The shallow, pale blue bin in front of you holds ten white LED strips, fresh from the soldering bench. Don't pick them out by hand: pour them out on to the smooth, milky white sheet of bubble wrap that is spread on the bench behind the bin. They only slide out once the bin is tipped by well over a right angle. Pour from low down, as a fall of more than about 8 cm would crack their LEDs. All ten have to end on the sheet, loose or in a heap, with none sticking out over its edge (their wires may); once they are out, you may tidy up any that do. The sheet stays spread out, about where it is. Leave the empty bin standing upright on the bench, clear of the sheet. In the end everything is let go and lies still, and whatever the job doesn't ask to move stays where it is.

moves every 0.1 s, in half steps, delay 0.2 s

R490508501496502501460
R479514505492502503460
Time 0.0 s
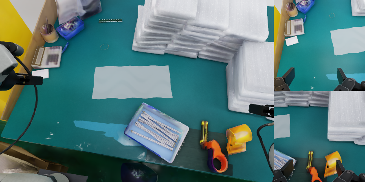C563 R600644304505589546599501487088e566596158 L404644331505588547599501488088e405596180

R451532513483504507460
R432544520477506509468
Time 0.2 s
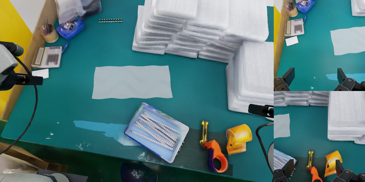C563 R599645304505589545599501486081e567595159 L404644331505588547599501488088e405596180

R411558525469508511478
R403562526467510511488
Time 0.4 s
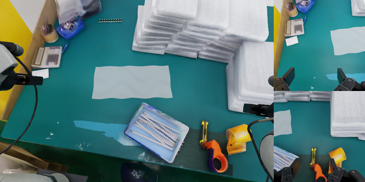C563 R593649305503592538599503484061e568592162 L404644331505588547599501488088e405596180

R401564527465510511500
R401562527465510511500
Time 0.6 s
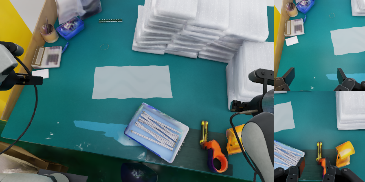C563 R583656307501596527598505481045e569585170 L404644331505588547599501488088e405596180

R401564527466510513500
R399562527466510513500
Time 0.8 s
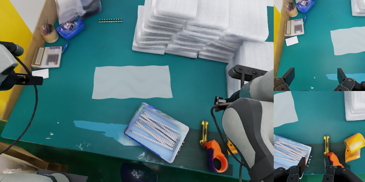C563 R573663310498599515597506476043e570578181 L404644331505588547599501488088e405596180

R401564527466510513500
R401562527466510513500
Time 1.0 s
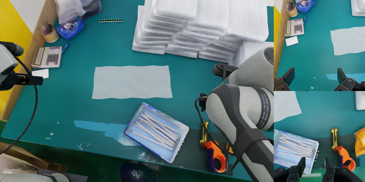C563 R563670312493600502596507472043e571572195 L404644331505588547599501488088e405596180

R399562529466510513500
R399562529463508511500
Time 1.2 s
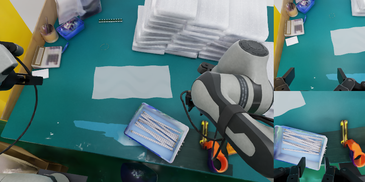C563 R552677314488599490594508467043e571569209 L404644331505588547599501488088e405596180

R399564529463508511500
R399564529466510513500
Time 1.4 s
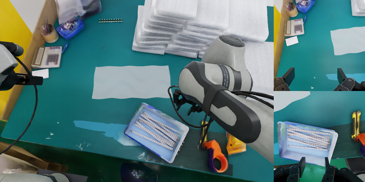C563 R542684317483596478593508463043e571569224 L404644331505588547599501488088e405596180

R399562529466510513500
R399560527466510513500
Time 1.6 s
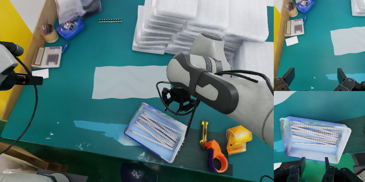C563 R531691319478591466591506459043e570572240 L404644331505588547599501488088e405596180

R401560529465510511500
R405560528467510511500
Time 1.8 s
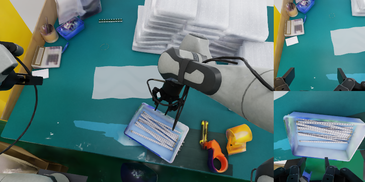C563 R521698321473585456589505455043e569577254 L404644331505588547599501488088e405596180

R419548524473506510500
R432538522477506509500
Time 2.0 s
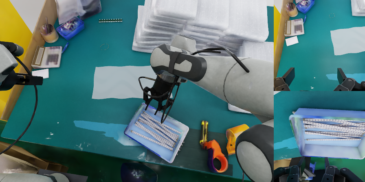C563 R511705324468578447587503451043e568585266 L404644331505588547599501488088e405596180

R458520514484504504500
R473512510490502503500
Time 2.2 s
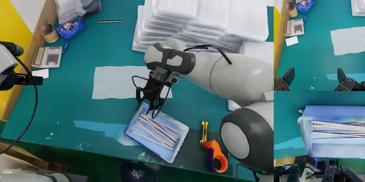C563 R503710326464571440586501449043e566593276 L404644331505588547599501488088e405596180

R488502504
R496498503
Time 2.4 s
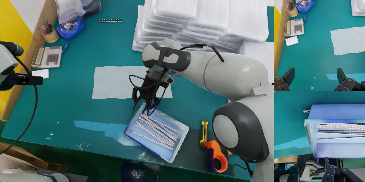C563 R499713327462568437585500448043e565597280 L404644331505588547599501488088e405596180

hold
hold
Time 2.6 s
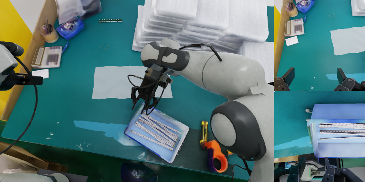C563 R498713327461567437585500448043e565598281 L404644331505588547599501488088e405596180

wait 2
R498516500
R496534501
R494560503
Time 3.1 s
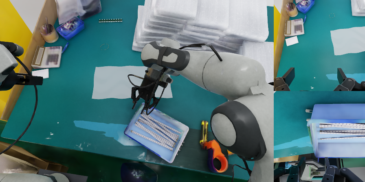C563 R498713327461567437585500448043e565599281 L404644331505588547599501488088e405596180

R494570503500498500500
R498558502
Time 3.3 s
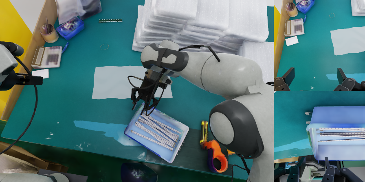C563 R497717327461567436585500448043e565601283 L404644331505588547599501488088e405596180

R501542504
R501520504502498500460
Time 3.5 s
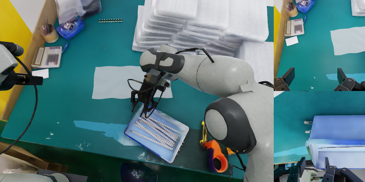C563 R497724327461566436585500448043e564604285 L404644331505588547599501488088e405596180

R500512502502498500460
R500506500502500500460
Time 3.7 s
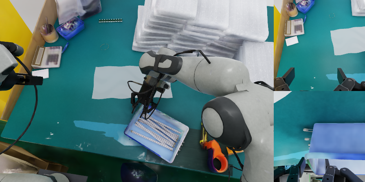C563 R497728327461566436586500448042e563607287 L404644331505588547599501488088e405596180

R502504502500500500468
R502500500500500500478
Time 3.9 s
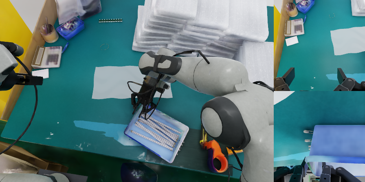C563 R497729327462567436586500449026e563607287 L404644331505588547599501488088e405596180

R500500500500500500488
R502500498500500500495
